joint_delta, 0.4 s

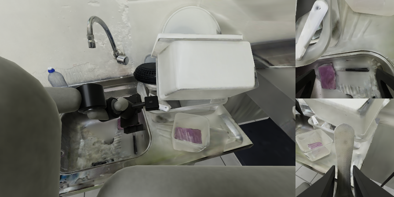R joints 54 23 92 -141 51 29 -88, 267 -362 243, 73 61 -32, 64 -76 0, 25. L joints -57 69 -82 -130 20 29 -17, 391 86 121, 29 -46 -84, -96 -11 -27, 85. Torso joints 709. Base. Camera 62 61 576, 69 0 -73, 0 -100 0

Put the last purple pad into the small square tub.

R500500500500500500500475 L595481607703553352434501
